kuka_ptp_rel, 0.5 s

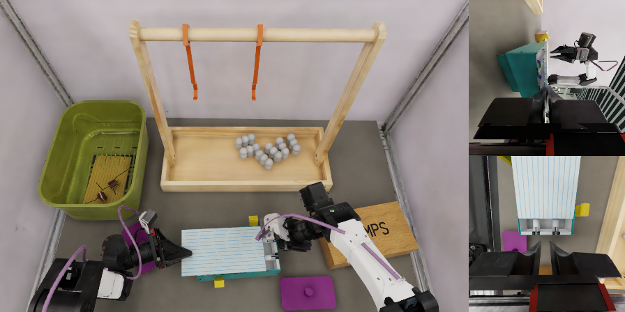R joints 18 88 67 -58 -36 -74, 260 -145 126, -6 61 -79, 100 9 0, 20. L joints -3 99 13 75 65 -78, 238 122 117, 35 -93 -8, 0 -9 100, 4. Camera 4 -2 1050, 50 0 -86, 1 -100 1

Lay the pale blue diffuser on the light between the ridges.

R: GRIP(19.6)
L: PTP_REL {A1 0.02, A2 1.22, A3 -0.13, A4 1.23, A5 0.01, A6 -0.09}
L: GRIP(19.1)
